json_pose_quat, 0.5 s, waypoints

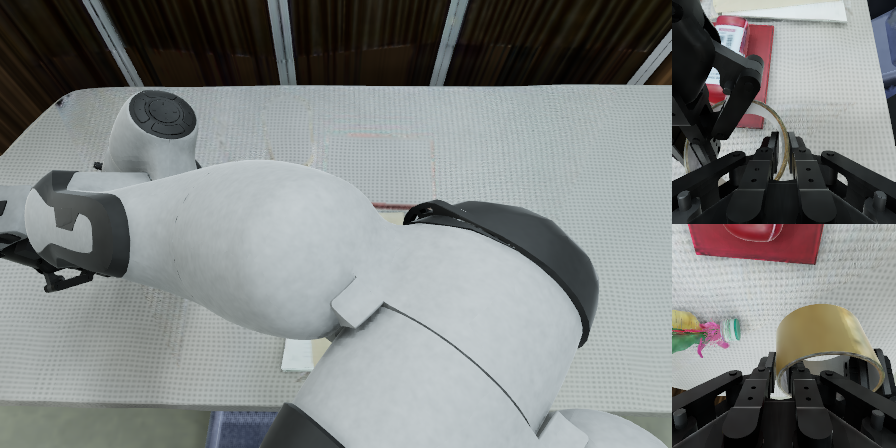R 436 335 138, 0 50 -86, -100 0 -1, 10. L 361 338 136, 0 -50 -86, -100 0 0, 9. Camera 120 -24 835, 42 1 -91, 3 -100 0
{"right": {"position": [0.436, 0.335, 0.138], "rotation": [0.186, -0.684, 0.681, 0.182], "gripper": 0.010}, "left": {"position": [0.361, 0.338, 0.136], "rotation": [0.184, 0.683, -0.682, 0.184], "gripper": 0.009}}

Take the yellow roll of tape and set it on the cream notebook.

{"right": {"position": [0.437, 0.335, 0.138], "rotation": [0.187, -0.684, 0.682, 0.181], "gripper": 0.000}, "left": {"position": [0.361, 0.351, 0.159], "rotation": [0.185, 0.683, -0.683, 0.180], "gripper": 0.035}}
